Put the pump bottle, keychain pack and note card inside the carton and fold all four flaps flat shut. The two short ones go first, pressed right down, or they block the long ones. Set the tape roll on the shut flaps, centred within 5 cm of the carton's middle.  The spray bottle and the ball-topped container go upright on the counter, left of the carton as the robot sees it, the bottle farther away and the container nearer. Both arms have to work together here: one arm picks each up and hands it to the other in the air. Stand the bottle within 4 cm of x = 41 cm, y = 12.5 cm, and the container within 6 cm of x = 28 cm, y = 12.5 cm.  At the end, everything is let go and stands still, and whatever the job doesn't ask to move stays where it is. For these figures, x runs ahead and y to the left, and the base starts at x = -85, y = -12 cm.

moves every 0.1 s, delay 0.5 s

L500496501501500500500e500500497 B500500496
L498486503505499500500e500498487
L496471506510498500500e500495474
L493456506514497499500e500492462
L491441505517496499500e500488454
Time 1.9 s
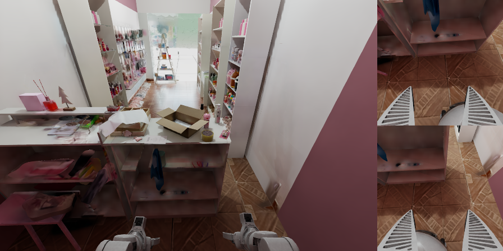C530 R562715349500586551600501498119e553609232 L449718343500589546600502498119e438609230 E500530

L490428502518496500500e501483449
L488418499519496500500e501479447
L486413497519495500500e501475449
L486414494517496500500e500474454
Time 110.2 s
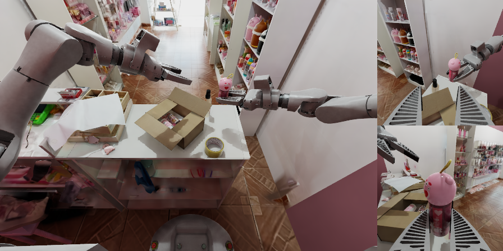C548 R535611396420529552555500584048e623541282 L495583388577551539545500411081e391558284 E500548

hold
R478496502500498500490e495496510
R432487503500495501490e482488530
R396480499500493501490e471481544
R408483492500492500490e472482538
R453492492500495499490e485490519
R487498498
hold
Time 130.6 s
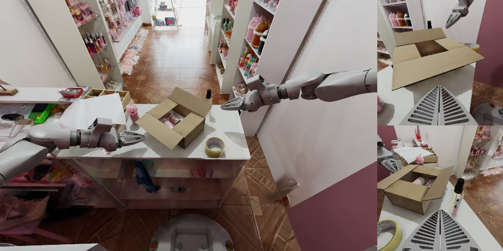C548 R539625391426557535538494592000e619533290 L447645359578550538542503409000e382565250 E500548

R489506505 L511504510
R489506505 L511504510
R492504503 L507503508
R493503503 L501495504
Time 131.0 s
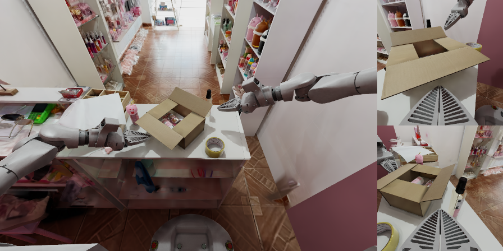C548 R536628392426557535538494592000e617535293 L452647361578550538542503409000e384568252 E500548

R493503504 L498488502
R492504504 L498485500
R492504504 L498486498
R492504504 L497485498
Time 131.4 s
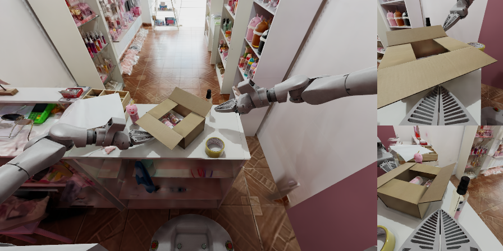C548 R532631394426557535538494592000e614537295 L457649364578550538542503409000e385570254 E500548

R492503504 L498487499
R491503504 L498487499
R489503505 L498486499
R489504505 L498485499
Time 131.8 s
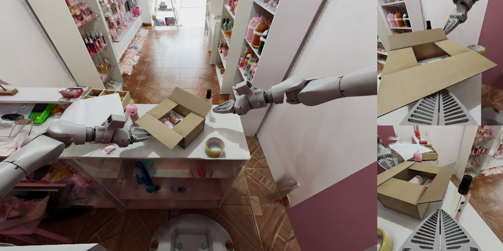C548 R531633395426557535538494592000e613538296 L457645364578550538542504409000e384569253 E500548

R489504505 L498486498
R489504505 L498486498
R489504504 L499488499
R491498501 L501488502
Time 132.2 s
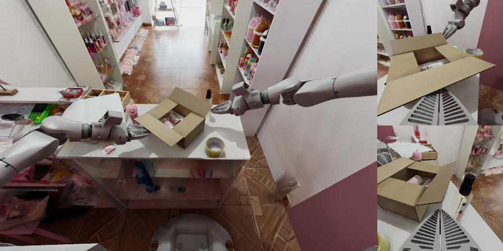C548 R528635396426557535538494592000e611540298 L456639364578550538542504409000e383565252 E500548

R493491497 L503486504
R494487496 L504485506
R496487496 L504484507
R496487496 L503484507
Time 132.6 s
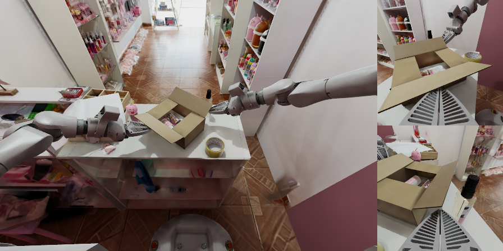C548 R525637397426557535538494592000e609541299 L456634363578550538542504409000e381562250 E500548

R496489497 L502486506
R496489497 L505489508
R496489496 L507490511
R495488495 L508489513
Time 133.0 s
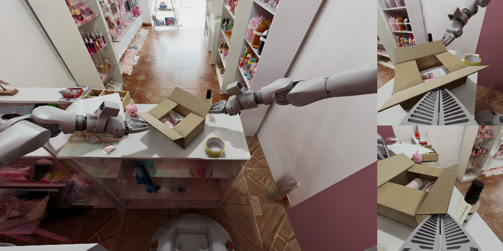C548 R522634396425557535539494592000e610540299 L457629364578550538542503409000e380560251 E500548

R495488495 L509488514
R495487495 L509489513
R497489497 L507490511
R496492497 L507495511
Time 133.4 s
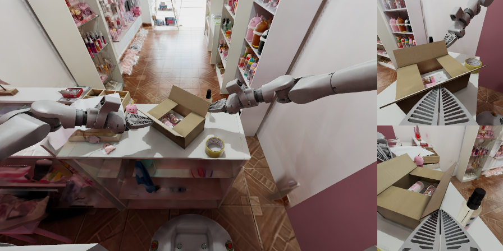C548 R520630394425557535539494592000e612536298 L459625366578550538542503409000e380559252 E500548

R496495495 L508499513
R495495494 L508501515
R495494494 L507500516
R495494494 L508500515
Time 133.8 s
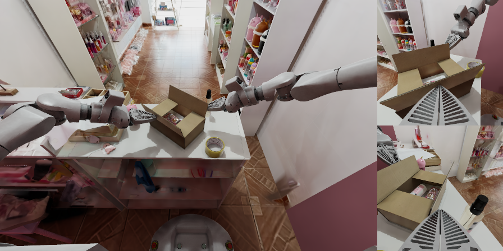C548 R519626392425557535539494592000e613533297 L462622370578550538542503409000e381559256 E500548

R496496496 L506499512
R495497496 L504502511
R494498495 L504508511
R492498494 L505509511
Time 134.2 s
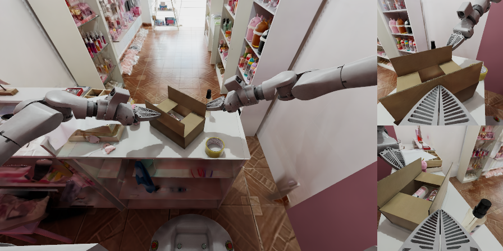C548 R517624390425557535539494592000e614530296 L466623374578550537542503409000e383562260 E500548

R492498494 L506508511
R492498494 L506508511
R495498496 L504505509
R494501495 L502501506
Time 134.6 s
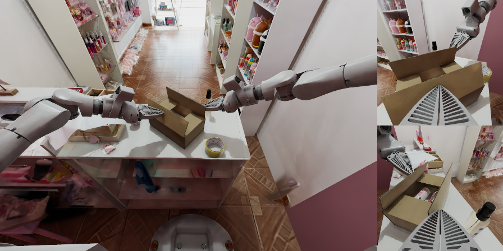C548 R515623388425556535539494592000e615529296 L469624377578550538542503409000e384564263 E500548

R491503493 L500500505
R488504490 L500501504
R489504491 L500501504
R490506493 L500503502
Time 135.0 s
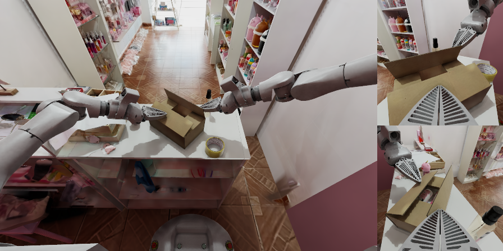C548 R512622386425556535539494592000e615528295 L471628380578550538542503409000e387567266 E500548

R490509493 L499505502
R488511491 L499507501
R489509492 L499507501
R491505493 L499507501
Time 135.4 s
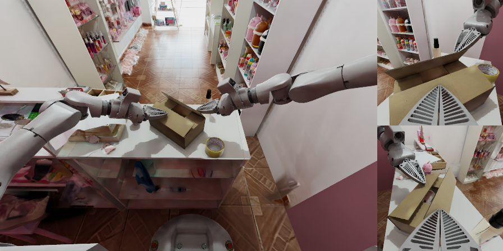C548 R509623384425556535539494592000e615528296 L472628382578550538542503409000e387567267 E500548

R493503495 L499507501
R495506497 L499505501
R496510498 L499503501
R497509500 L499502501
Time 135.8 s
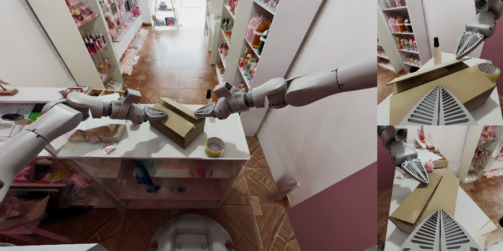C548 R506626381426557536539494592000e614529297 L472630382578550538542503409000e388568268 E500548

R498506500 L499503500
R498503500 L499497500
R498501501 L499490500
R498501501 L499485501
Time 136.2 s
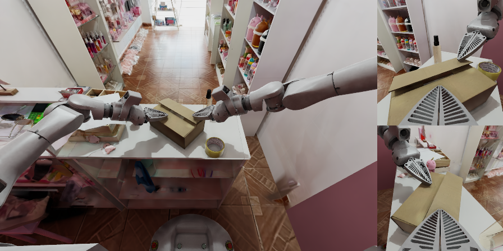C548 R504630380426557535539494592000e613530297 L472632382578550538542503409000e388569268 E500548

L500485501
L500486501
R499502500 L500490501
R499502500 L500495501
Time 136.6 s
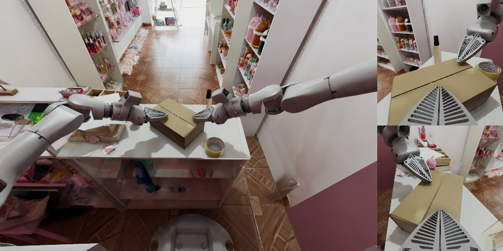C548 R504631380425557535539494592000e613532298 L472631382578550538542504409000e388568268 E500548

R499498500 L500497501
R500494500 L500497501
R500491500 L500497501
R499490501 L500496501
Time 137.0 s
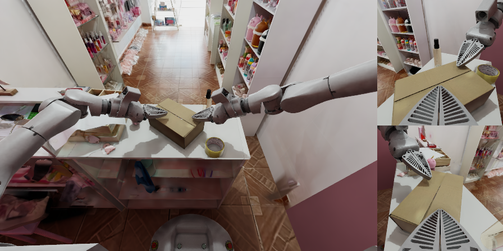C548 R504631380425556535539494592000e613532298 L472627382578550538542504409000e387567267 E500548

R499492500 L500497501
R499493499
R500493499
R500493500
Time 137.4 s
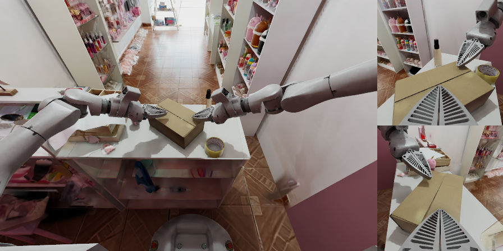C548 R504630380425557535539494592000e613531297 L472627382578550538542504409000e387567267 E500548

R499494500
R499496499
R499492499499500501540 L500494500500500500540
R499487499499500501540 L500488500500500500540
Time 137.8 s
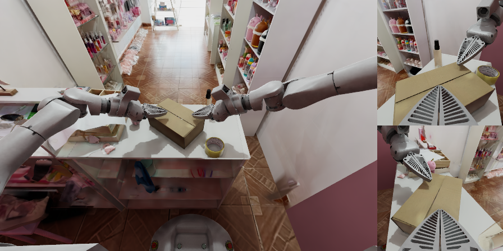C548 R504627380425557535539493592000e613530297 L472626382578550538542503409000e387567267 E500548

R499487500499500501540 L500488500500500500540
R500492500500500500540 L500495499500500500538
R500497500500500500530 L500499499500500500529
R499499500500500500513 L500501499500500500513
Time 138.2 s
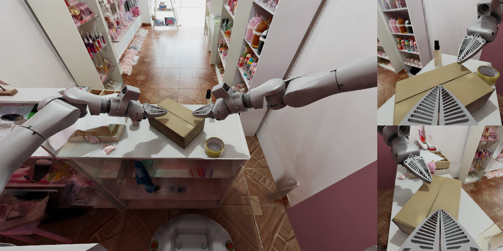C548 R504625380425556535539493592007e614528297 L472626382578550538542503409006e387566267 E500548

hold
hold
hold
hold
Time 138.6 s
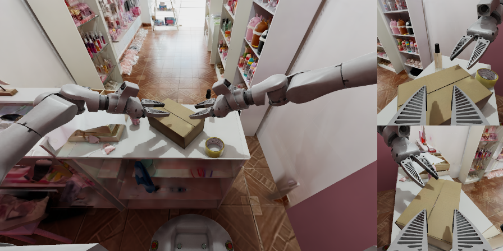C548 R504621380425556535538494592067e615526296 L472622382578550538542504410064e386565267 E500548

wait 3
R508501508499502502500e502506498
R529506528499508507500e505518494
R557514547500514511500e509532487
R582522551501517511500e511539482
R589525540502516508500e511536480
R568521522502511504500e508525484
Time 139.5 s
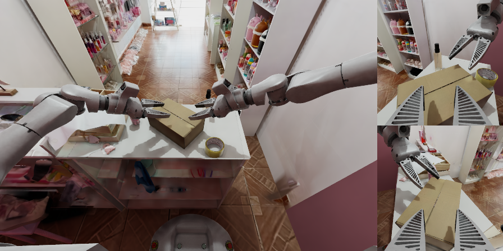C548 R504621380425556535539494592073e615528295 L472622382578550538542503410071e386565267 E500548

R532512507501505501500e504512491
R508503501
hold
hold
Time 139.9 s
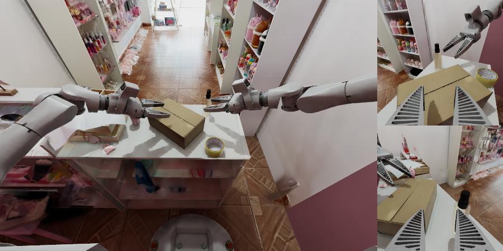C548 R528625398426546549555499583073e617537291 L472622382578550538542503410071e386565267 E500548

hold
hold
hold
hold
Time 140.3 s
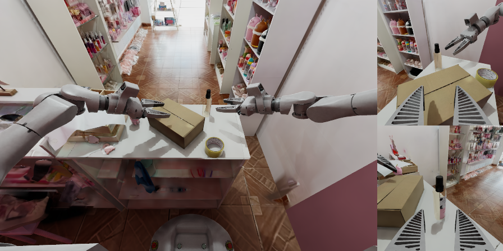C548 R540629401429544555561499579073e619542288 L472622382578550538542503410071e386565267 E500548

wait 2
R496505502
R493509504
R491511506
R492511507
R491511507
R491512507
R491511507
R492511506
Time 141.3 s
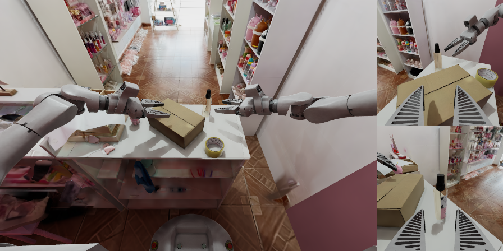C548 R539631402429544555561499580073e618544289 L472622382578550538542503410071e386565267 E500548

R492510506
R492511506
R491511506
R490511505
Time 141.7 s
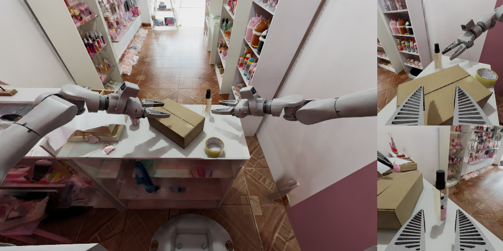C548 R535636405429544555561499580073e614548293 L472622382578550538542503410071e386565267 E500548

R490511505
R490511506
R490511506
R491510504
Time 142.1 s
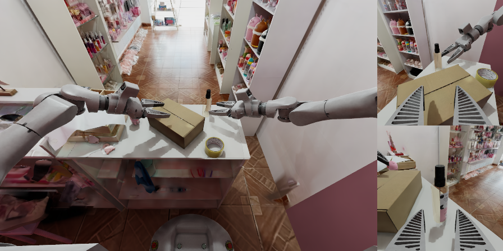C548 R532640407429544555561499579073e611551295 L472622382578550538542503410071e386565267 E500548

R490510505
R489509507
R488509507
R489509506
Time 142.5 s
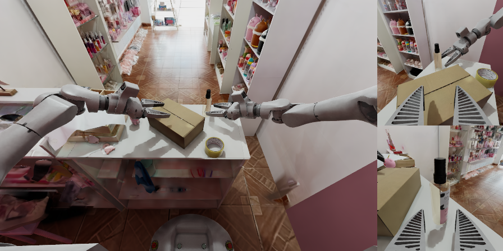C548 R529644410429544555561499579073e606556297 L472622382578550538542503410071e386565267 E500548

R491508505
R493507503
R495505503
R496504502
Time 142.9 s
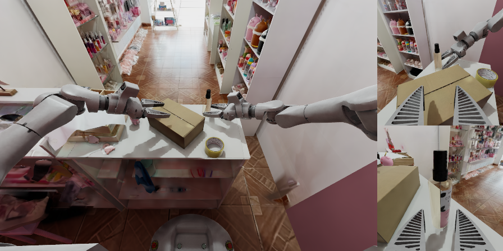C548 R525647412429544555561499579073e602560298 L472622382578550538542503410071e386565267 E500548

R497503502
R498502501499500501491
R499501501499500501491
R500501501500501500483
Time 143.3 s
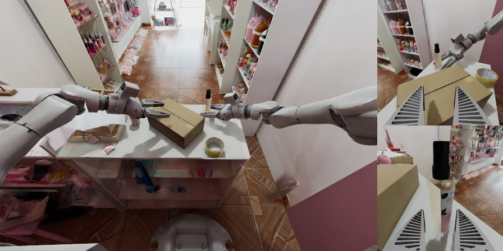C548 R522650414429544555561499579073e598564299 L472622382578550538542503410071e386565267 E500548

R500500501500501500483
R500499500500500500483
R501499501500500500483
R501499501500500500483
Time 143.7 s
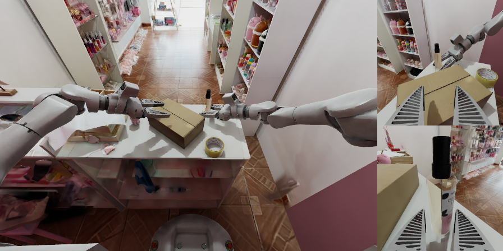C548 R521651414428543555561499580067e596565299 L472622382578550538542503410071e386565267 E500548

R500499501500500500483
R500499501500500500491
R500499501500500500491
R500494500500500500491
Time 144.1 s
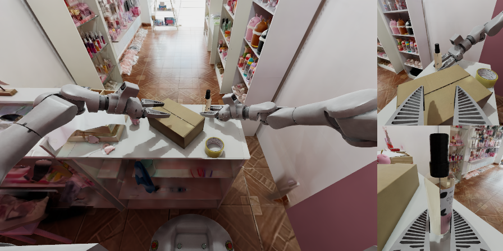C548 R521651414429543555561500579049e596566299 L472622382578550538542503410071e386565267 E500548

R500488500
R501484501
R501484501
R501484501
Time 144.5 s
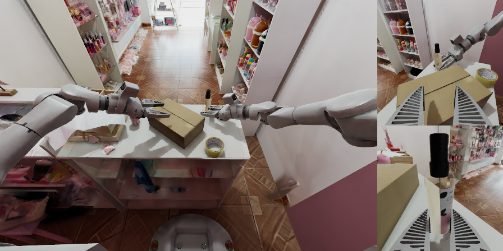C548 R521651415429544555561500579048e597565300 L472622382578550538542503410071e386565267 E500548

R501484501
R501486501
R501492501
R500497500
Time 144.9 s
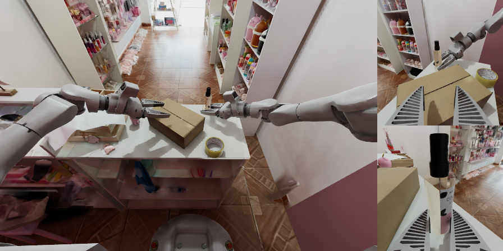C548 R521647414429543555561500579048e599561300 L472622382578550538542503410071e386565267 E500548

hold
hold
hold
hold
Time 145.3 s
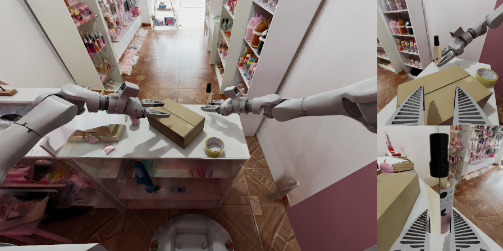C548 R521641415429543555561500579048e602556300 L472622382578550538542503410071e386565267 E500548

hold
hold
L502499502e501500503
L507494508498500501500e503498511
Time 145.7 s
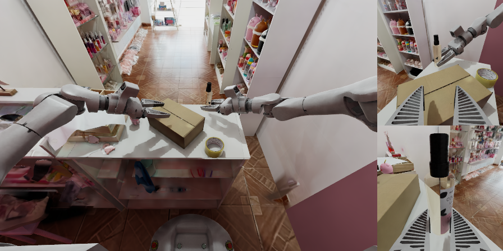C548 R521641415429543555561500579048e602556300 L472622382578550538542503410071e386565267 E500548

L514486516497500502500e507496522
L521475523497501502500e510492531
L527467525496501503500e513487538
L527459527496501505500e515481543
L528452525497501506500e516474544
L526449522498501506500e516469542
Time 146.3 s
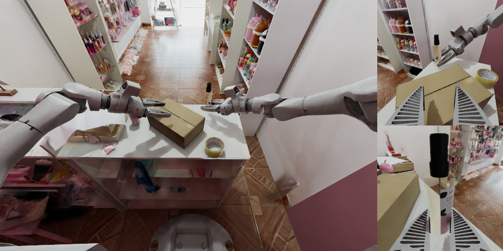C548 R521641415429543555561500579048e602556300 L474622384577551537543502410071e387564270 E500548

L522450519498501507500e516467537
L516454515499500507500e515468531
L512460510500500505500e511472522
L507474506500500503500e507482513
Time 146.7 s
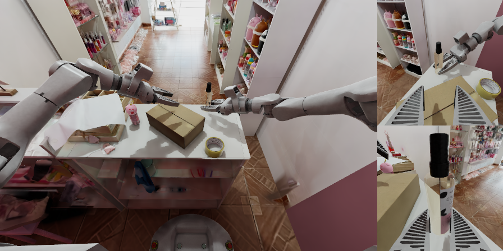C548 R521641415429543555561500579048e602556300 L484611391575558532541498409071e392559284 E500548

L503488503e504492506
L501497501
hold
hold
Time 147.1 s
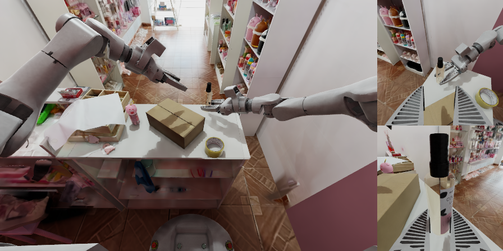C548 R521641415429543555561500579048e602556300 L492595397569566530541498409071e398548297 E500548

hold
R493493499e501495502
R476476494500497501490e503481505
R457454487500493501490e505466509
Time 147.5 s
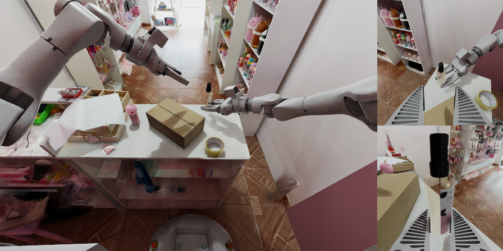C548 R521641415429543555561500579048e602555301 L493591398568567530541499409071e399544300 E500548

R448441482501492501490e506457509
R452442478501492500490e506458506
R468459482501494499490e505470503
R487479493e502486501
R497493499
hold
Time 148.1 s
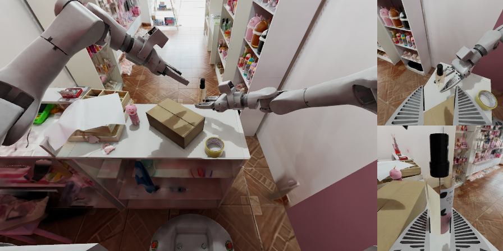C548 R510631410425544550556501583048e604548302 L493591398568567530541499409071e400544300 E500548

hold
hold
hold
L504504502
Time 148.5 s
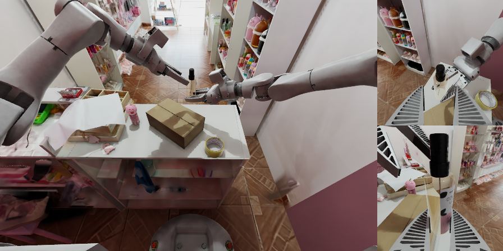C548 R499618404423544546551499586048e605537304 L493591398568567530541499409071e400544300 E500548

L508508504
L510509505
L509508505
L508508505
L508508505
L506506504
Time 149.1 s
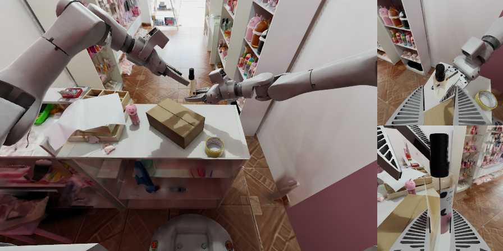C548 R499618404423544546551499586048e605537304 L494592398568567529541499409071e400545300 E500548

L505506503
L505506503
L505506503
L505505503
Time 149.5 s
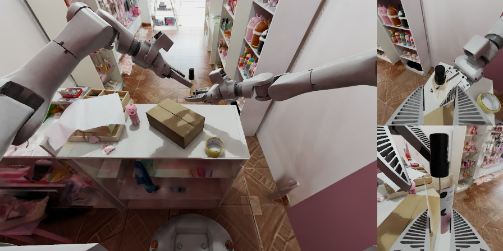C548 R499618404423544546551499586048e605537304 L497595400568567529541499409071e403546302 E500548

L504504503
L504504503
L503504503
L503504503
